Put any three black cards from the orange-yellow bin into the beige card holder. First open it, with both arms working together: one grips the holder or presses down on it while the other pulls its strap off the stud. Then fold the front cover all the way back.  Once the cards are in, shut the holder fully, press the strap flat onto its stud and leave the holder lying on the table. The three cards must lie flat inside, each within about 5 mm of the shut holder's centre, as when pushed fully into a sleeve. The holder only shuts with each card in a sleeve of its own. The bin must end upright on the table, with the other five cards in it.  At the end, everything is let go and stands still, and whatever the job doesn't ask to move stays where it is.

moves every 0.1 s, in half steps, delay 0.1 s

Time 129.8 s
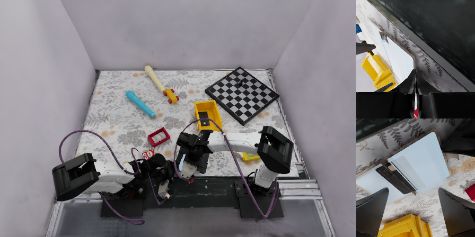C559 R517737332482598495406484530084 L500743323573567513434574491000

R520504486514440491505
R519502488514440491505
R519506488510456492500
R519512490508472494500
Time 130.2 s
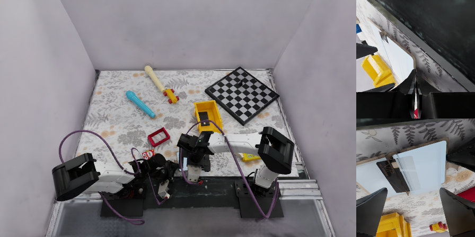C559 R516737332484599497401484504088 L500743323573567513434574491000

R519518490503484495500
R519520490503490497500
R517518489503494497500
R514514491
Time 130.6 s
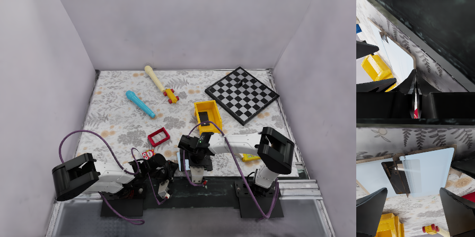C559 R518739331487599497401486496088 L500743323573567513434574491000

R510508492
R510506492
R512506492
R512506494
